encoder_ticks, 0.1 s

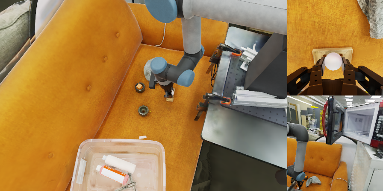R joints -192 13 91 -180 -100 -20, 358 18 38, -29 -11 -95, 17 -98 6, 33. Camera 317 577 1102, 15 -41 -90, -94 -34 0
-138,2201,3089,4,915,1816,33

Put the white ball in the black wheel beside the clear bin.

-137,2169,3126,-2,915,1818,14
